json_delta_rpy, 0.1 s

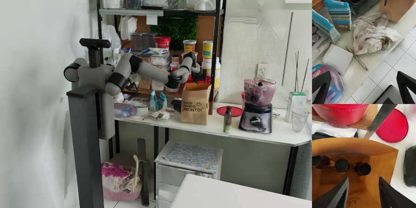R 623 -435 295, 60 -7 -80, 16 -97 20, 40. L 462 -7 243, 55 -50 -67, -68 -73 0, 89. Base. Camera -1258 -914 838, 86 37 -34, 40 -92 0

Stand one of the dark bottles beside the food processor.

{"right": {"position": {"x": 2.5, "y": -4.2, "z": 0.2}, "rotation": {"roll": -0.7, "pitch": -0.7, "yaw": -3.5}}, "left": {"grip": 1.00}}
